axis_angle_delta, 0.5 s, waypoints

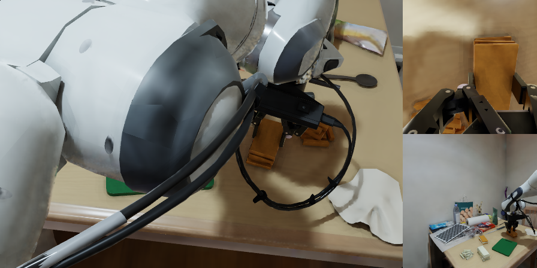R 652 -333 38, -1 0 -100, 27 96 0, 48. Camera 22 -199 743, 66 -1 -75, 7 -99 8

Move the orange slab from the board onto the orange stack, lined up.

position: -0.1 0.1 0.0; rotation: -0.26 -0.95 0.17 0.2; gripper: 8.2
